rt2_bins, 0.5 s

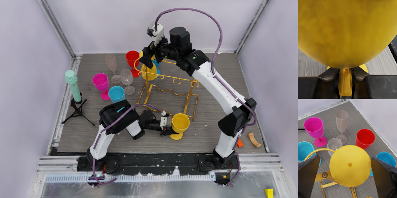R 406 43 372, 54 79 -27, 83 -55 7, 86. L 157 -106 42, -15 -98 -10, -99 15 1, 9. Camera -170 25 965, 50 2 -87, -1 -100 -2

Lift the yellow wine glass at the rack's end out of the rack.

0 128 128 128 128 128 128 0 128 128 128 128 128 128 255
